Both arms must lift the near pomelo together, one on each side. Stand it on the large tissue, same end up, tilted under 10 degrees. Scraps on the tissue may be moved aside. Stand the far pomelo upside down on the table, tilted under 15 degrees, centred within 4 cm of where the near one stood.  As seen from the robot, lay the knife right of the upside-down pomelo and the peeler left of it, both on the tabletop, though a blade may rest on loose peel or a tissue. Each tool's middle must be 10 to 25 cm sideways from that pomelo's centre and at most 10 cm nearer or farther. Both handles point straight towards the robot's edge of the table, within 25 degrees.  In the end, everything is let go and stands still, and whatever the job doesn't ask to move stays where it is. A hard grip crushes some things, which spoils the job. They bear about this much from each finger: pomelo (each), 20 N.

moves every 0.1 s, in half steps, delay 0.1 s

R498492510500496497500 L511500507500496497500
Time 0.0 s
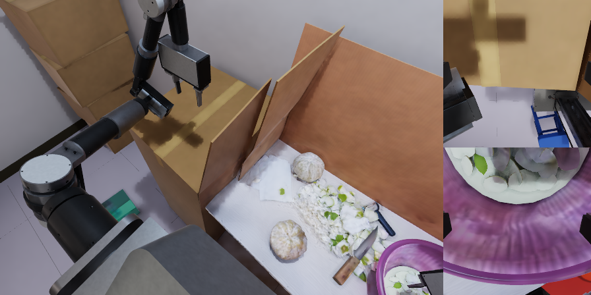C555 R629688250503600504510503401082e587690234 L473629385500600498576499435082e433631397

R495486519502492493500 L522498513501492492500
R492472538501484486500 L540500529503486485500e466486510
R488462551502476480500 L554502543503480479500e461488512
R484454565501466476500e480482532 L546508574506472476500
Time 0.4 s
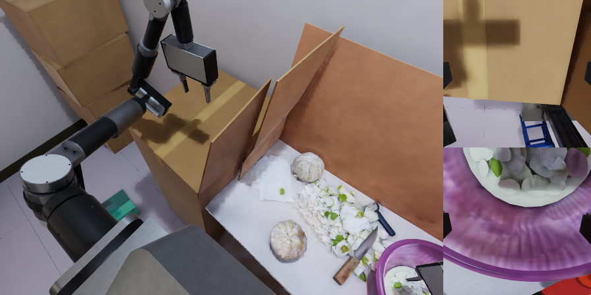C555 R629684255509599505518503402082e586688236 L481629390509600500582493443082e431631397

R481450574498458470500e479482531 L547514591507468471500
R478458570494452468500 L515526605508466475500
R477468563490448466500 L486534614510466478500
R482482554486446468500 L447542612511468485500
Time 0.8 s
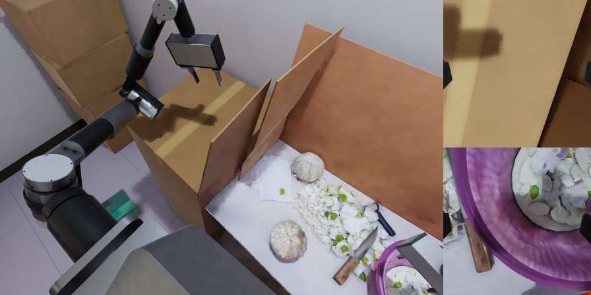C555 R625675269528595509549494413082e583686241 L488632410527596511590479463082e421635398

R486494548483446467500 L418548608511470491500e410554489
R492510543480444470478 L396550594512472495500e405552483
R495520541478442471478 L388550581512474498500
R496530542479440475492 L377548571511474504500
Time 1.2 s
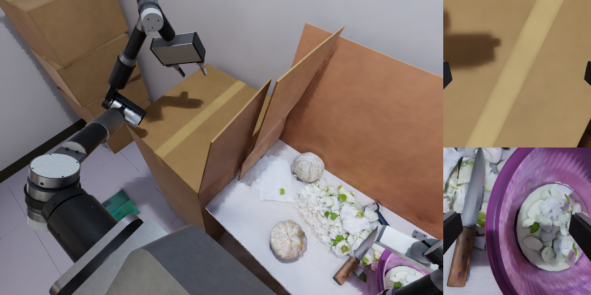C555 R624674281546588514576470442065e583689237 L471642431529592525595475481082e402645396

R496540545478438480500e521528454 L371546564509476508500
R487548547481438487500e518526453 L367542553511478509500
R480552548485436494500 L364540546509478511500
R464556541487440503500 L360538539509478514500
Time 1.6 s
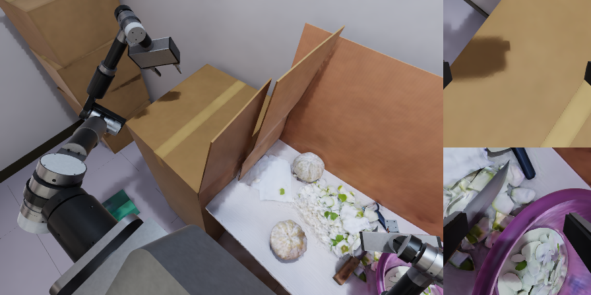C555 R622682292548584525588454487061e586695229 L445651445519591537598481497082e382651389

R453556534489444509500 L359536534508478516500
R441550526492446515500 L356534527508478519500
R435546515493450519500 L355532523508478519500
R427542503494454524500 L354530515508478522500
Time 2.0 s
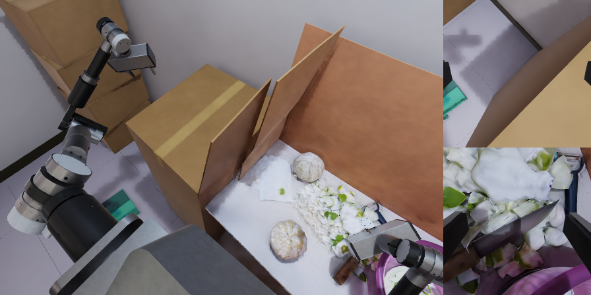C555 R611692299527589535588462529061e584698223 L415658452501590544599492513082e366655380

R422542495492456525500 L354528510508478522500
R422540482492460525500 L355526501508478525500e458532449
R420540473495462525500 L353526495509478526500e462534446
R421540462495462525500 L356524487509480526500
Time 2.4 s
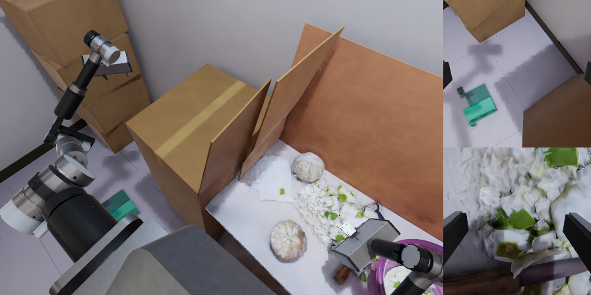C555 R595701297499593536579479557061e580701220 L384664454478584549595508530082e355660370

R425540454494464524500 L355522483507480528500
R436534455494468521500 L356522474507480530500
R443530457494472518500 L358524467509480532500
R459522467495480512500 L359528459508482535500
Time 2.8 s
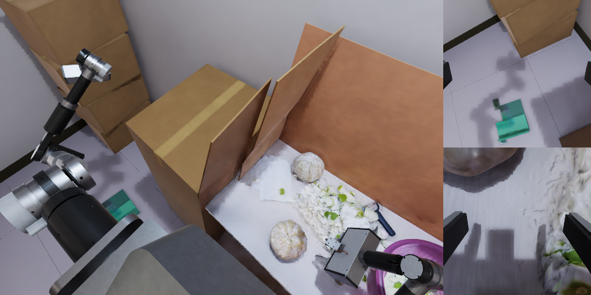C555 R580708289475592529564494577061e575705214 L353668450453573549586525545082e347667356

R472516476496488508500 L361532452507482536500
R487508487498494504500 L373546445506486539500
R495504494 L386558439506490542500
L419578435505498540500e479538369
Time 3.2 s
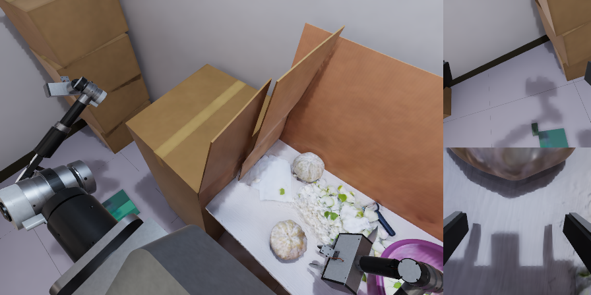C555 R576711285467591525558499581061e572706211 L326675441429552547570543557082e339674335

L449590436506504539500e487532370
L491602437505514535500
L524602438504522530500
L560600434505526525500
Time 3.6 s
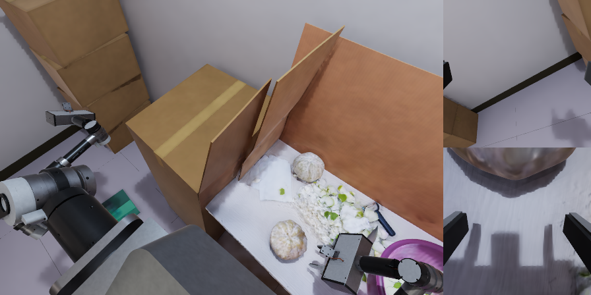C555 R576711285467591525558499581061e572706211 L319693429421528555560557557082e336679310

L583596431505530522500
L599584428504534517500
Re509500495 L603574424503534513500
Re512500495 L608560423505534509500
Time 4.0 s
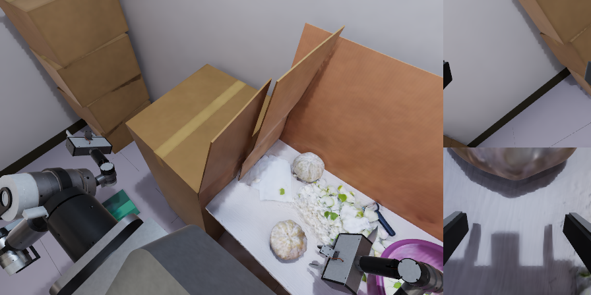C555 R575711285467591524558499582061e573706211 L338711415434513574563563546082e336679291

L609552422505534506500
L610542416503534503500
L611534415501534502500
L610526413502534499460
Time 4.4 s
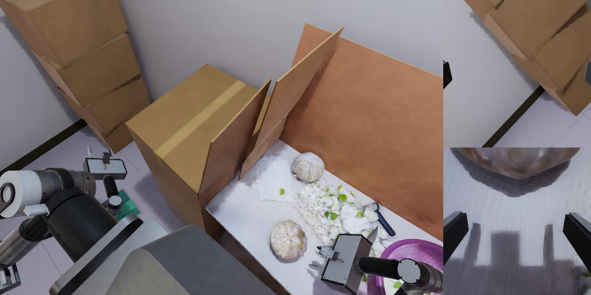C555 R575711284467591524558499582061e574706210 L362721399455507589571563531082e335676281

L610520410502532499460e484480493
L609512409502532499460e483482504
L610508410502534496463
L608502407501534494481
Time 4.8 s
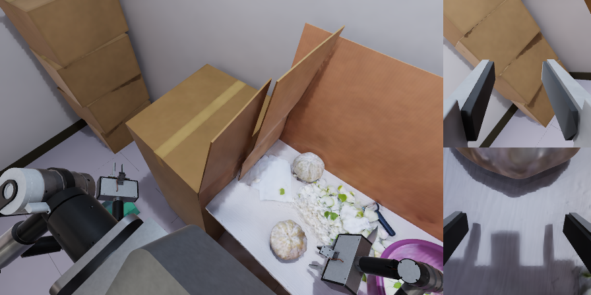C555 R575711284467591524558499582061e574706210 L387724380478505598578561514021e333673278

L608498407499534493495
L606496406499534493500e491500523
L606492406499532493500e494510534
L610488408498534491500
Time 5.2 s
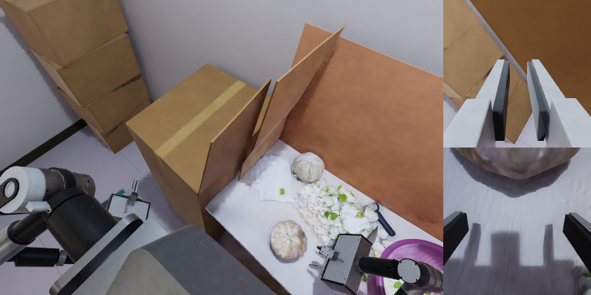C555 R575711284467591524558499582061e574706210 L410723359504505600582556494010e332672278

L609484409498534491500
L609480412497532490500
L610480413497532490500e517534533
L612476419497530490500e522542542
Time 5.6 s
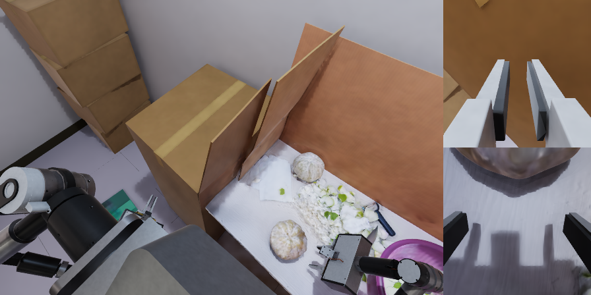C555 R575711284467591524558499582061e574706210 L434719339529506595582549472010e334675280

L619474424495532488500
L624472433493532488500
L625472440491530489500
L632474458490526488500
